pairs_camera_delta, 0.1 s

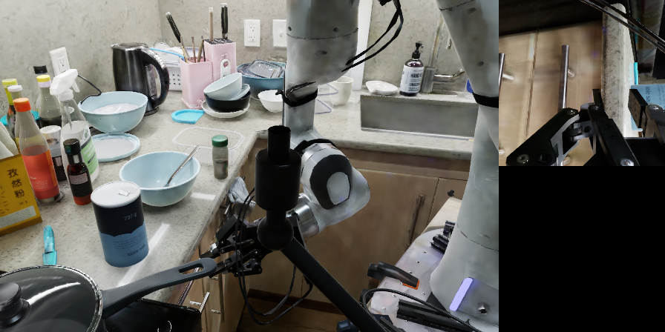R -76 190 754, -89 43 -16, -34 -85 -42, 31. Camera 523, 0 -88 -48

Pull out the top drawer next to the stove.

position x=+5 y=+57 z=+41 rotation rx=-1.1 ry=+2.3 rz=+3.4 grip=+1
